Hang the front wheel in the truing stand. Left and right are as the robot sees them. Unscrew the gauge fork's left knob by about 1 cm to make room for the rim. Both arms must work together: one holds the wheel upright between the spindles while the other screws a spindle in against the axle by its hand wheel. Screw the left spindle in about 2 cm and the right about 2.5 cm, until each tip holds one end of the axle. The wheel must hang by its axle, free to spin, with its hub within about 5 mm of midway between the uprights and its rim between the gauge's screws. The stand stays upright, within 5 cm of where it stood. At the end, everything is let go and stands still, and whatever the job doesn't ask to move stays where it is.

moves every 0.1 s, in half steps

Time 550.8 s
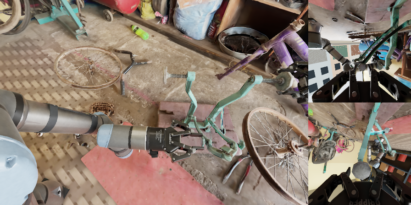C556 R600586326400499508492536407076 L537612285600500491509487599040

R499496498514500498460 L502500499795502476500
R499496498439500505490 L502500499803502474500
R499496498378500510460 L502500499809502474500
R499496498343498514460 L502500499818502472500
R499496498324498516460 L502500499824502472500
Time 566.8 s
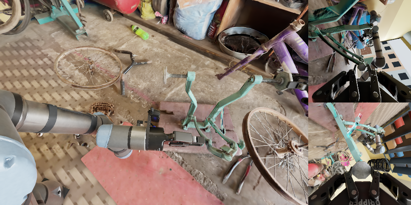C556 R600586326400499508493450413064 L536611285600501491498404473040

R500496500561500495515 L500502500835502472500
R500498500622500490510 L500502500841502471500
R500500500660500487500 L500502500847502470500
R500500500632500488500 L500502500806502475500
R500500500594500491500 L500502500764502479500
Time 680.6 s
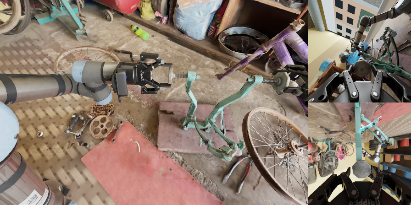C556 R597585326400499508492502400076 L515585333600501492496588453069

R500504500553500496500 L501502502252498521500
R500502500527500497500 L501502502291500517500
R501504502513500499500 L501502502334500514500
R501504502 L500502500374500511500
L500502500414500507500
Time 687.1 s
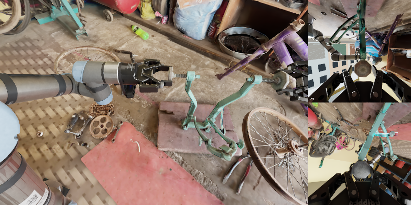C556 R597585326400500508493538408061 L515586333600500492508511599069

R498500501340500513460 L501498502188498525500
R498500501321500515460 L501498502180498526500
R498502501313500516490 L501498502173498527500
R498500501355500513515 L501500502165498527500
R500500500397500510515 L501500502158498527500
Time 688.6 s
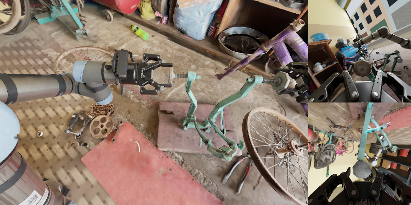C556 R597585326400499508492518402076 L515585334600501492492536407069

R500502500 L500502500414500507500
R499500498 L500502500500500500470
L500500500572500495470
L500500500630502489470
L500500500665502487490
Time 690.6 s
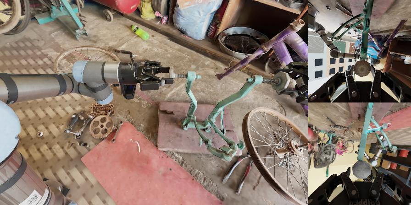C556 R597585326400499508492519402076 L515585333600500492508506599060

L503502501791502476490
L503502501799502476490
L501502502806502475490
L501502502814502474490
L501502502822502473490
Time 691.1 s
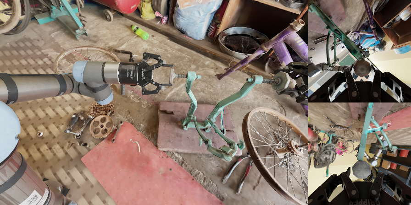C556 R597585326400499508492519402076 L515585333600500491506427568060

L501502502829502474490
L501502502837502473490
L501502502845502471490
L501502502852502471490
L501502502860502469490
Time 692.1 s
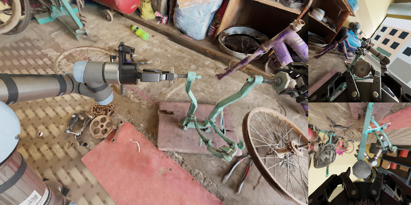C556 R597585326400499508492519402076 L516585334600501492493447416060

L501502502761502478490
L501502502721502482490
L501502502681502484490
L501502502641500488490
L501502502599500492490
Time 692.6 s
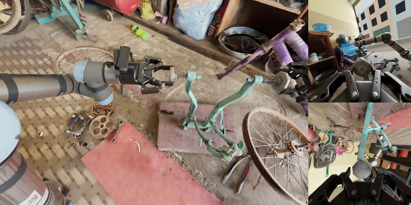C556 R597585326400499508492519402076 L516585334600501492492529405060

L501502502561500495490
L501500502531500497490
L501500502515500500490
L501502502506500499490
hold
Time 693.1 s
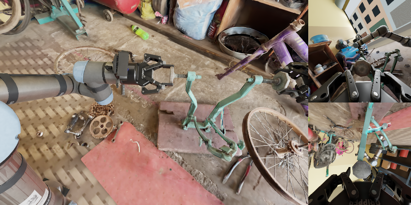C556 R597585326400499508492519402076 L516585334600501492493548412060

hold
hold
R500500500547500497500 L501502502500500500514
R500500500593500492500 L501502502498500501513
R500500500591500493500 L488502503498500501511
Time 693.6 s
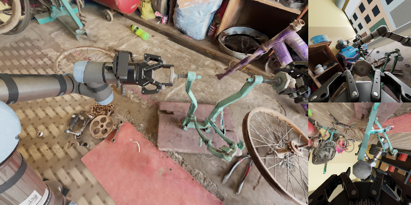C556 R597586326400499508492534406076 L516585334600501492493548413061

R500500500572500495500 L476502506499498503511
R500500500544500496500 L466502506499498503509
R500500500523500497500 L458502508499496503500
R500500500510500498500 L454502509
L451502508499496503500
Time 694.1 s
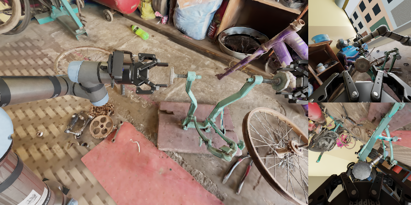C556 R597586326400500508493556417076 L511586335600502494494548412071

L452502510497496503500
L452504510498494505500
L453504512499492507500
L454506514500490509500
L453506516498488510500
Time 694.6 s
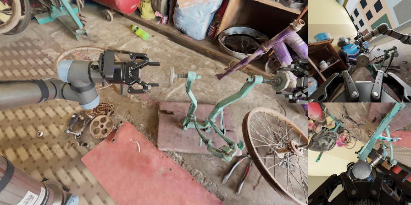C556 R597586326400500508493557418076 L504586336600505497495548412071

L453506516498486510500
L452508519498486510500
L463506514499490507500
L463506516499488507494
L463508516498488510494
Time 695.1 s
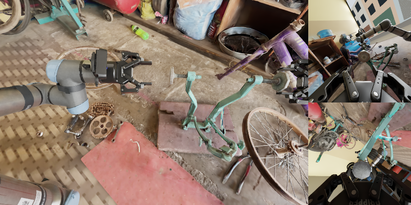C556 R597586326400500508493556418076 L498587339599510504499547412071

L460508519498486510494
L457508521499484512490
L455510522499482512500
L457508521499482512500
L457510521497482512500
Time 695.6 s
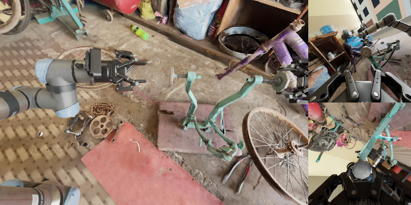C556 R597585326400500508493556418076 L492588342598516512503547412061

L458512523497482512500
L458512523497484512500
L458514523497482512500
L456514524497482512500
L459514522496484511500
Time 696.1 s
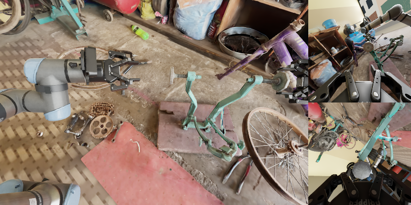C556 R597586326400500508493556418076 L485590345595522521508546412061

L460516524496484511500
L463520525493484510500
L464522527493484510500
L464524529493484510500
L464524529493484510500
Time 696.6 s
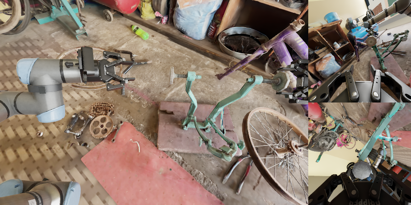C556 R597586326400500508493556418076 L480593349592528528513545412061

L464526529493484510500
L471520524494486507500
L471522524492488508500
L474524525492488508500
L472528525490486507500
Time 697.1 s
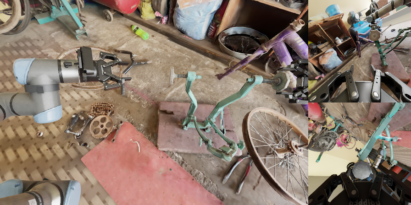C556 R597586326400500508493556418076 L475597352588533533517543411061

L473530527490486507500
L473532527490486507500
L472532530490486507500
L472534530490486507500
L477526523492488506500
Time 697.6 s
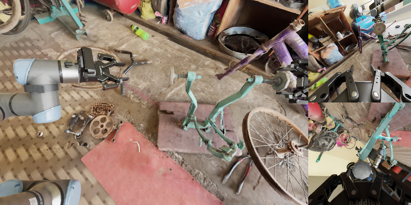C556 R597586326400500508493556418076 L471601356584538538522540411061

L479526522492488506494
L479528522492488506494
L476530526492488506494
L475532528490488507490
L473534529490486507500
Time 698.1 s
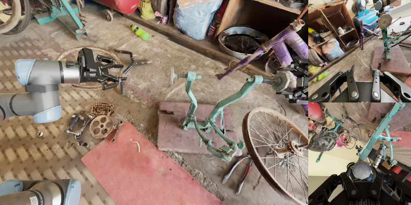C556 R597586326400500508493556418076 L468605360581542541526537411055

L473534529490486507500
L474534531490486507500
L478526525491488504500
L478526525491488504500
L477526527493488505500
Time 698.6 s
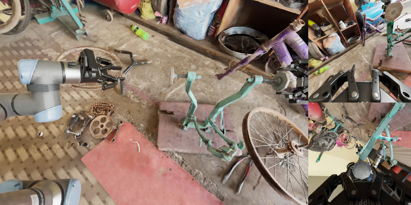C556 R597586326400500508493556418076 L465610363576547544530534411051

L475526528492488506500
L474528531492488506500
L474530531492486506500
L474532531490486507500
L474532531490486507500
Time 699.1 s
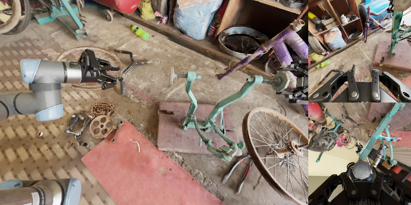C556 R597586326400500508493556418076 L461615367572552547535532412051

L478524525492488506500
L478526525492488506500
L478526525492488506500
L477528527492488506500
L475530528492488506500
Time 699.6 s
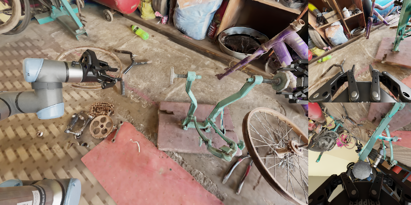C556 R597586326400500508493556418076 L457619371567556549539529413051

L475532528492486506500
L474532531492486506500
L474532531492486506500
L478524525493488503500
L480524524491488504500
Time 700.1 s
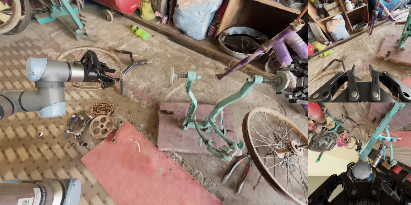C556 R597586326400500508493556418076 L454624375561560551544527414051

L478526525492488506500
L477528527492488506500
L475530528492488506500
L476532530490486507500
L474532531490486507500
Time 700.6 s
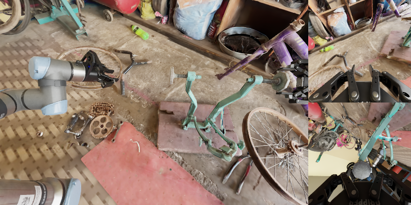C556 R597586326400500508493556418076 L450629378556565552548525416051

L474532531490486507500
L480526524492488506500
L480526524493488505500
L480526524493488505500
L477528527492488506500
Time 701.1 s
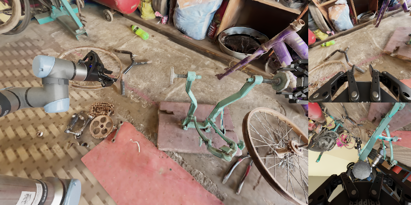C556 R597586326400500508493556418076 L447633382550569552553524418051

L475530528492486506500
L476530530492486506500
L475532528490486507500
L474532531490486507500
L480526524491488504500
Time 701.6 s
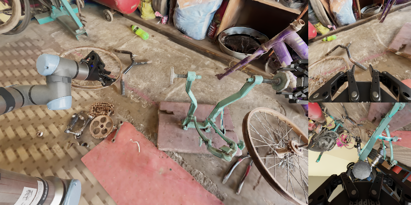C556 R597586326400500508493556418076 L443638386544573552557522421051

L480526524491488504495
L480526524493488503495
L477530527492488506495
L475532528492486506490
L476532530492486506500
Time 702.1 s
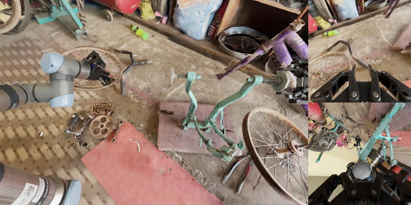C556 R597586326400500508493556418076 L440642390539576552561521424046

L473532529492486506500
L474532531492486506500
L480526524492488506504
L480526524492488506500
L480528524492488506500
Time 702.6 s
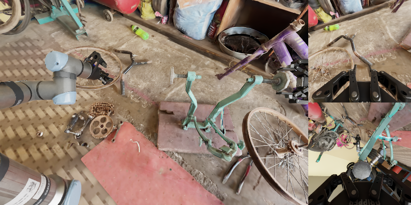C556 R597586326400500508493556418076 L436646393533580551565520427043

L479530527492488506500
L475532528492486506500
L475532528492486506500
L475532528492486506500
L475532528492486506500
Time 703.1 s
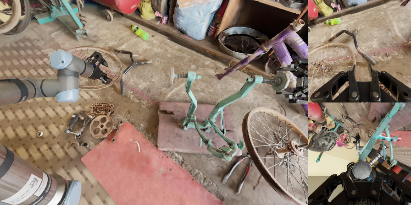C556 R597586326400500508493556418076 L432651397526583549569519430046

L480526524491488504500
L482524523493490503500
L483522521493490503500
L483522521493490503500
L485520520495490504500
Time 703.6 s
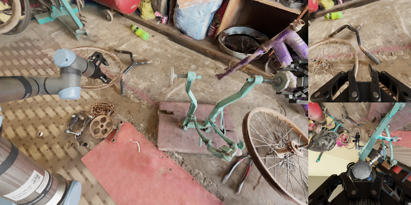C556 R597586326400500508493556418076 L430655400522585547572519433046

L486520519495492504500
L488518516495492504500
L489516516495494502500
L490514513496494502500
L490512513496494502500
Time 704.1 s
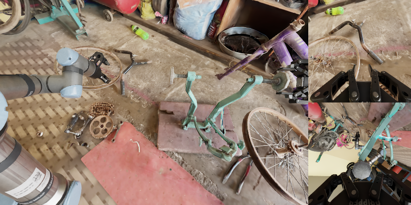C556 R597586326400500508493556418076 L427657402518587546574519435046

L492512512496494502500
L491510510496494502500
L493510510
L493508510
L495508509498496501500
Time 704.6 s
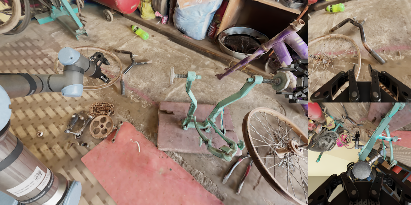C556 R597586326400500508493556418076 L426659403516588545575519437046

L495508509
L495508509
L497506508498496501500
L497506508
L497506508
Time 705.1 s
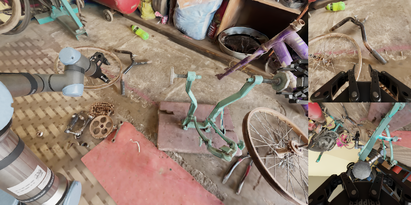C556 R597586326400500508493556418076 L425660404515588545576519438046

L496506506498496501500
L496506506
L496506506
L497506508498496501500
L497506508
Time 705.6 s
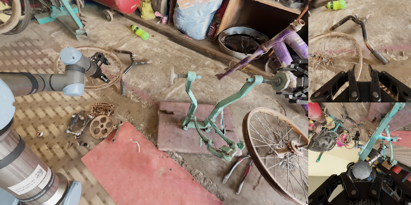C556 R597586326400500508493556418076 L425661405514589544576519438046

L498504505
L498502505
L500502504
hold
hold
hold
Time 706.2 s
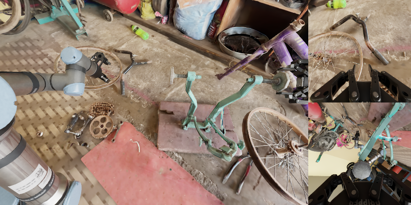C556 R597586326400500508493556418076 L424661406513589544577519439046

hold
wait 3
L502510504497500499500
L502520510
L503530516496502500500
L503536521494502501500
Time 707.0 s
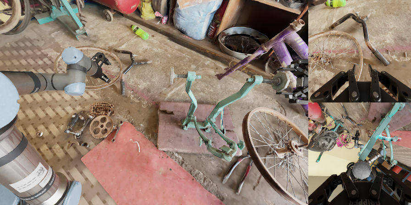C556 R597586326400500508493556418076 L425663407513589543577518439046

L502532519496504500500
L502536519496504500500
L504536518496504500500
L503538521
L501532517
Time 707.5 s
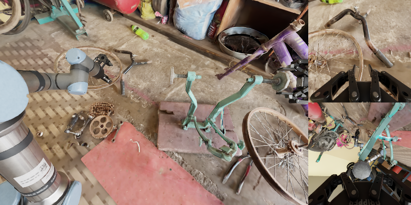C556 R597586326400500508493556418076 L425668409514590540576516437046

L501530517497500499500
L503530516
L502528514
L503522512
L502520510
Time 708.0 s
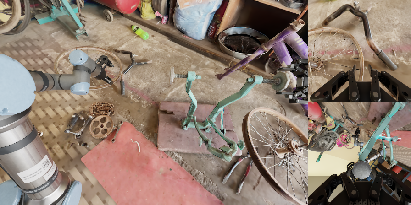C556 R597586326400500508493556418076 L426673412515591539576515437046

L502520510
L504520509
L504518509
L504518509
L501516508
